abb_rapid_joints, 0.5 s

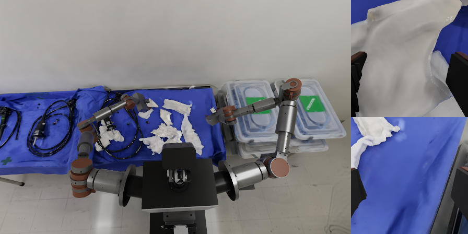R joints 15 57 -28 -118 47 64 83, 470 -267 197, 63 18 -76, 45 -88 17, 71. L joints -137 -64 154 -75 -54 49 19, 653 203 64, 32 -44 -84, -92 -34 -17, 58. Camera -174 22 1321, 49 -3 -87, -5 -100 0
T_ROB_R: MoveAbsJ [15.4,57.4,-28.1,-117.7,46.9,63.5,83.3], vmax, fine, tool0;
T_ROB_R: g_MoveTo 71.5;
T_ROB_L: MoveAbsJ [-136.7,-63.6,153.7,-75.1,-53.7,49.3,19.1], vmax, fine, tool0;
T_ROB_L: g_MoveTo 57.7;

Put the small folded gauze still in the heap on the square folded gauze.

T_ROB_R: g_MoveTo 72.0;
T_ROB_L: MoveAbsJ [-136.3,-58.6,155.3,-78.1,-58.8,49.8,19.7], vmax, fine, tool0;
T_ROB_L: g_MoveTo 56.0;
